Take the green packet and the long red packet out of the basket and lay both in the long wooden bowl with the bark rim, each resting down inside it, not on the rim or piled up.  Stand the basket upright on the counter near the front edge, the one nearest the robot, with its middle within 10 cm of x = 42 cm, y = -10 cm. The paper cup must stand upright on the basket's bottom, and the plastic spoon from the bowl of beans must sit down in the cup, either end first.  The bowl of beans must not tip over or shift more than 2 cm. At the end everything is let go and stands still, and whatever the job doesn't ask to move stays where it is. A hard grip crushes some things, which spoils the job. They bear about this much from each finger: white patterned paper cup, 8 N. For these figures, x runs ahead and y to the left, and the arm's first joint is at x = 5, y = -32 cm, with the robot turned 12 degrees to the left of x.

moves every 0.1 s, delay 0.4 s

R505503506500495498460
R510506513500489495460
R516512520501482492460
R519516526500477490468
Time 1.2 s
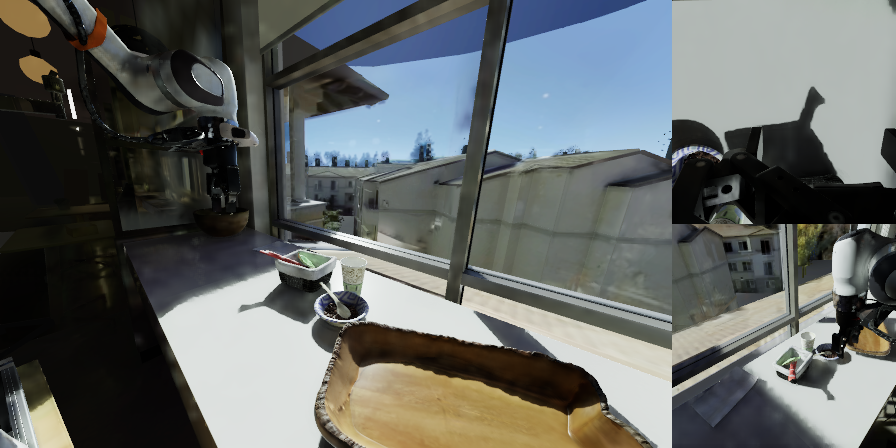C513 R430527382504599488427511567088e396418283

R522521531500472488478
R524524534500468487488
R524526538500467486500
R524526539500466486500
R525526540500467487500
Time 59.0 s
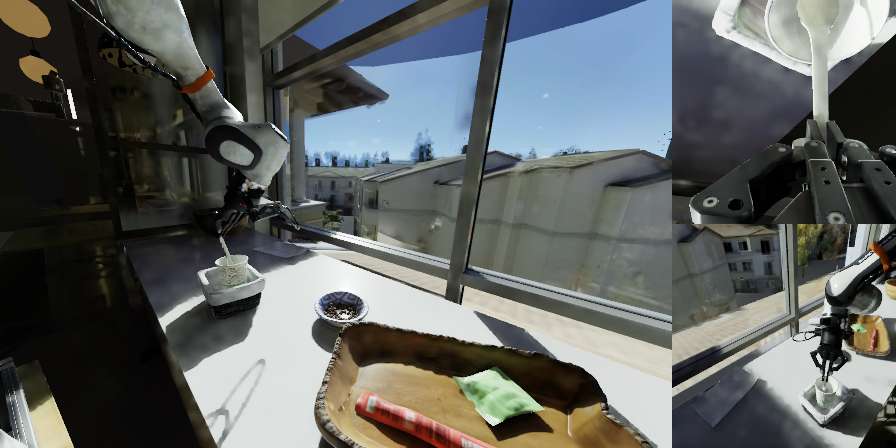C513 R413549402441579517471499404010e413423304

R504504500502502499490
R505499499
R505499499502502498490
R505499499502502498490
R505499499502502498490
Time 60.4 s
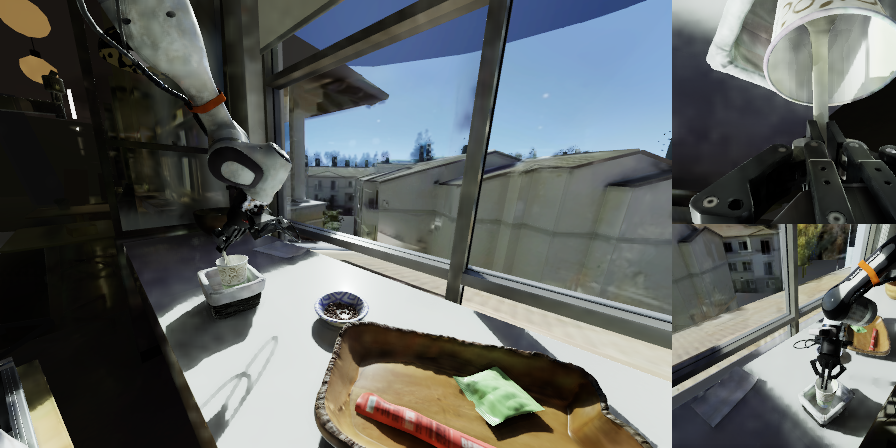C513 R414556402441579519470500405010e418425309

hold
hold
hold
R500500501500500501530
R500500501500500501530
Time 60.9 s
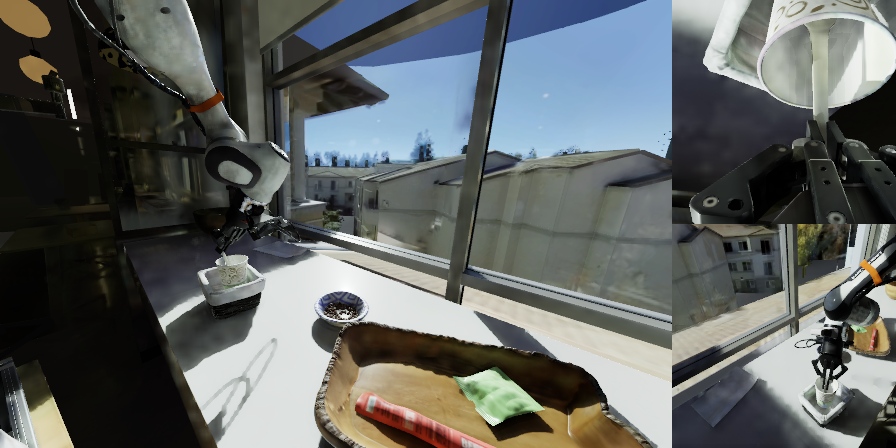C513 R414557401442579519470500405010e417424308

R500500501500500501530
R499500501500500501519
R499500501500499501510
hold
hold
hold
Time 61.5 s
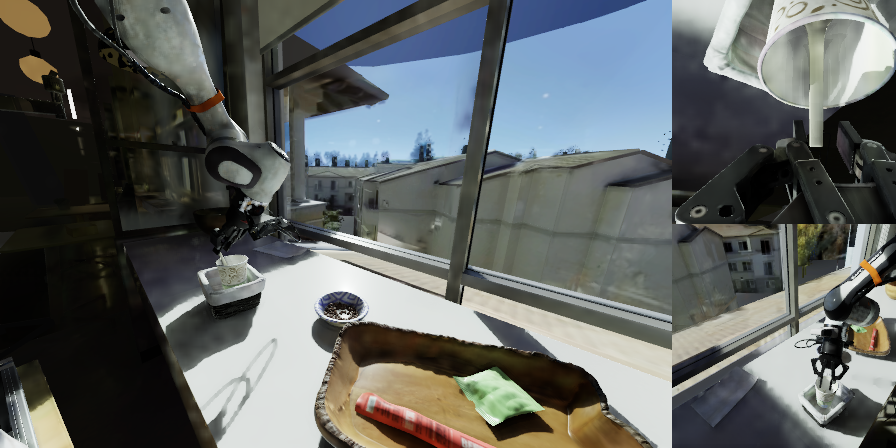C513 R414557401442579519470500405040e417424308

hold
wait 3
R504487497498500501540
R508473492497500501540
R516455490497500500540
R522440487497501498535
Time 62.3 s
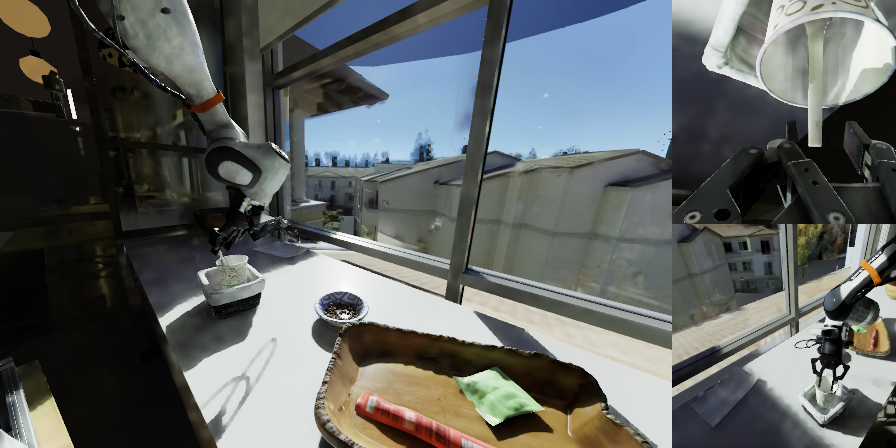C513 R414557401441579519470500405040e417424307

R523440491499502497525
R522446493500502496516
R514466493500502496506
R508483493498502497500
R504495492497501498500
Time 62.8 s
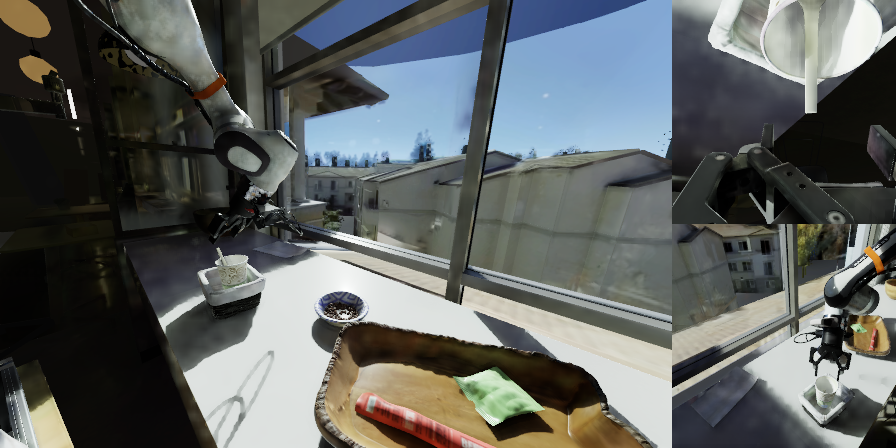C513 R418543400438577518472499404082e414423304

R503500492497501498500
R503501493497501498500
R503501493497502498500
R503501494497502498500
R501500495
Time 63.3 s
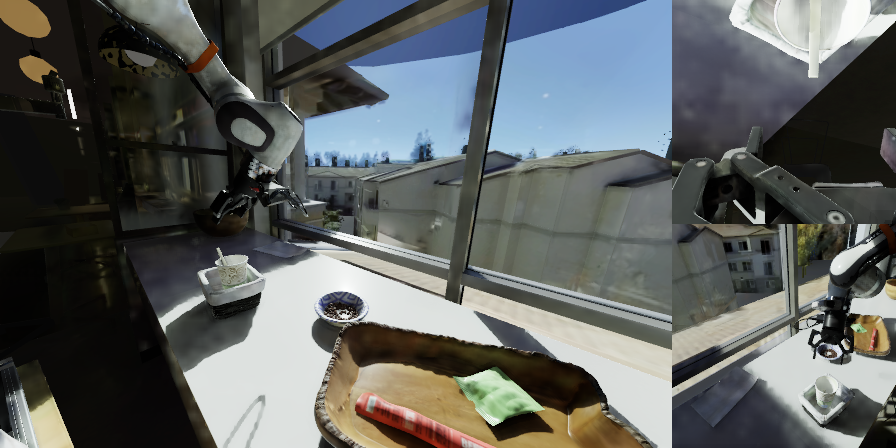C513 R421534401440577520471502404088e409421298

R500499496
R498499497
R498500498
hold
hold
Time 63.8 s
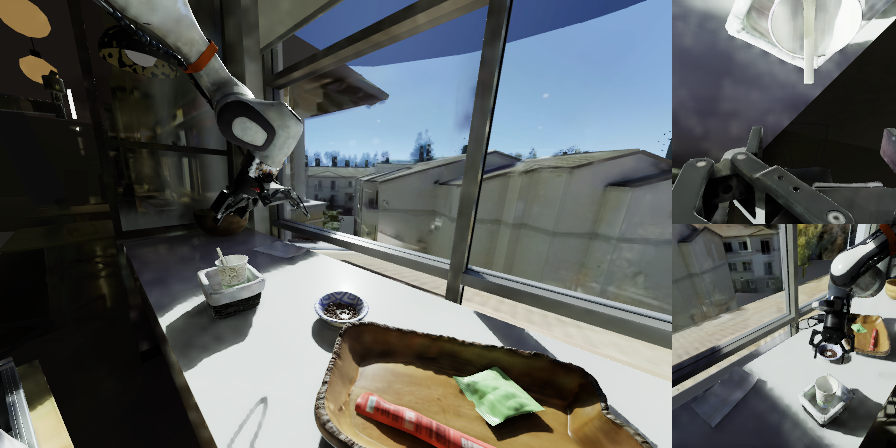C513 R422534399441579519470500405088e409420298

hold
hold
hold
hold
hold
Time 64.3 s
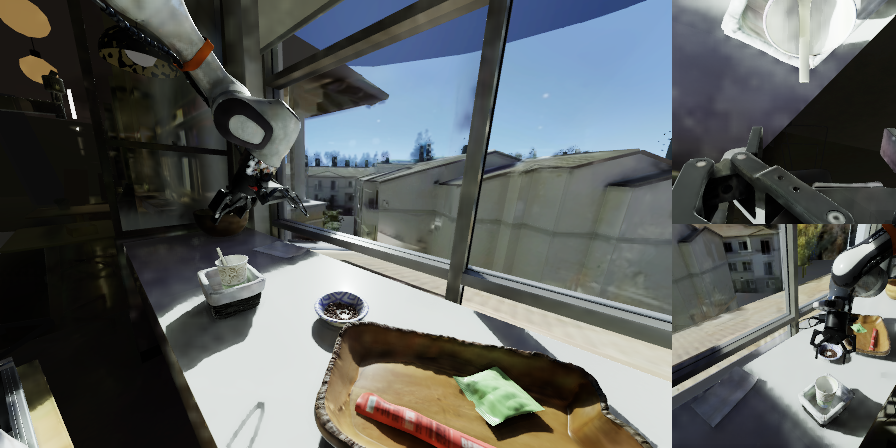C513 R421534398441579518470500405088e408420297

hold
hold
hold
hold
hold
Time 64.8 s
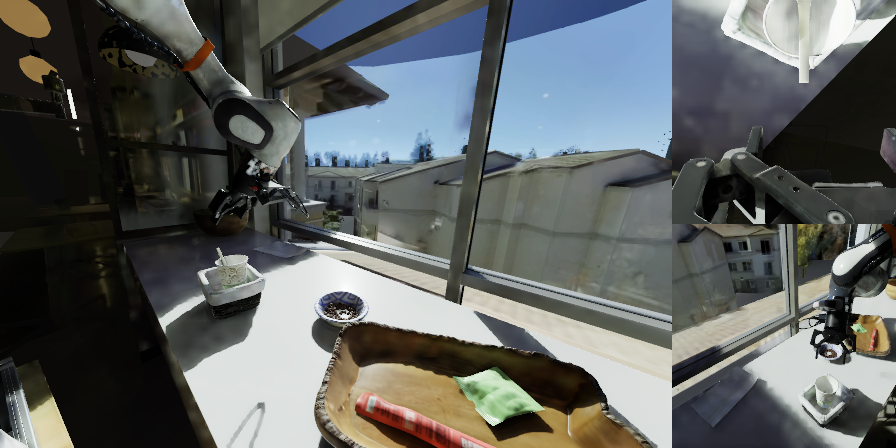C513 R421534398441579518470500405088e408420297

hold
hold
hold
hold
hold
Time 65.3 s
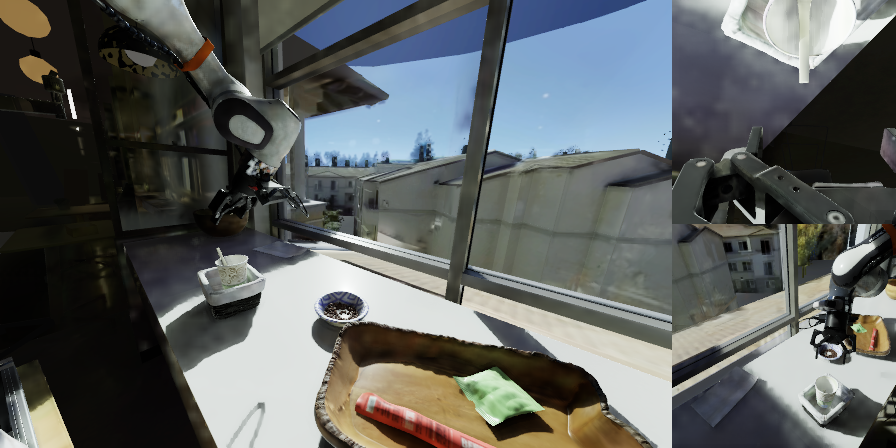C513 R421534399442579518470500405088e408420297

done
